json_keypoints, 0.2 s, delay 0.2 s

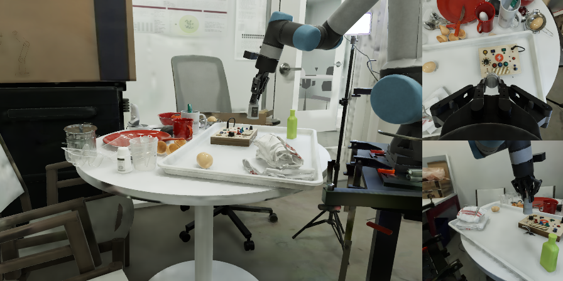R 508 -155 181, 28 -2 -96, -8 -100 0, 26. Camera 264 986 320, 33 -91 -25, -94 -34 1
{"arm": {"points": [474.5, -152.4, 296.0, 509.5, -131.5, 180.9, 505.8, -177.6, 180.6]}}

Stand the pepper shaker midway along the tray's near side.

{"arm": {"points": [336.4, -92.8, 263.9, 369.1, -80.9, 148.6, 369.9, -101.3, 148.5]}}
